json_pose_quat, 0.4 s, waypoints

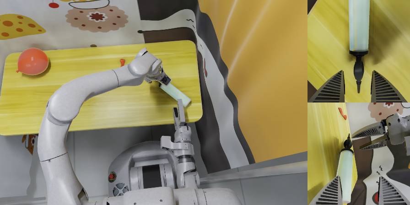R 403 -157 86, 99 -3 -14, 13 -17 98, 81. L 572 -69 79, 26 -8 -96, -66 71 -24, 60. Camera 67 -26 1231, 30 -2 -95, -11 -99 -1
{"right": {"position": [0.403, -0.157, 0.086], "rotation": [0.429, 0.584, 0.478, 0.496], "gripper": 0.081}, "left": {"position": [0.572, -0.069, 0.079], "rotation": [0.108, -0.370, 0.918, -0.087], "gripper": 0.060}}

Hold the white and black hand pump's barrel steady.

{"right": {"rotation": [0.432, 0.583, 0.475, 0.498], "gripper": 0.083}, "left": {"position": [0.565, -0.065, 0.108], "rotation": [0.109, -0.373, 0.917, -0.089], "gripper": 0.063}}
